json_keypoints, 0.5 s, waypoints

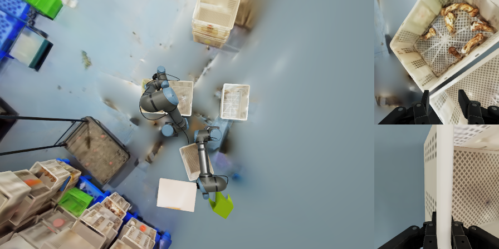R -633 -197 129, 36 15 -92, 85 36 38, 18. L 449 403 408, -31 26 -91, 70 -59 -40, 50. Camera 85 6 1641, -1 4 -100, 9 -100 -4
{"right": {"points": [-675.2, -214.0, 239.7, -648.8, -203.5, 121.5, -616.4, -189.6, 136.2]}, "left": {"points": [485.7, 371.2, 517.6, 473.2, 381.9, 393.7, 424.3, 423.6, 422.1]}}

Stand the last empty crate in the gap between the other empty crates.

{"right": {"points": [-674.4, -214.0, 255.3, -640.3, -200.2, 140.6, -623.3, -193.0, 148.3]}, "left": {"points": [485.7, 370.9, 517.4, 473.0, 382.0, 393.6, 424.6, 423.3, 421.8]}}
